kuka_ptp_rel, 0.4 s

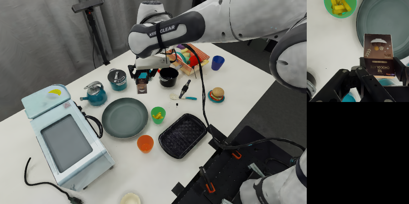R joints -14 26 15 -99 6 125 22, 660 31 210, -1 20 -98, 44 88 18, 48. Camera 230 342 798, 42 -38 -82, -67 -74 0

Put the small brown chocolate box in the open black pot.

PTP_REL {A1 -0.59, A2 7.02, A3 -8.47, A4 11.32, A5 -2.38, A6 -1.60, A7 -9.12}
GRIP(8.5)
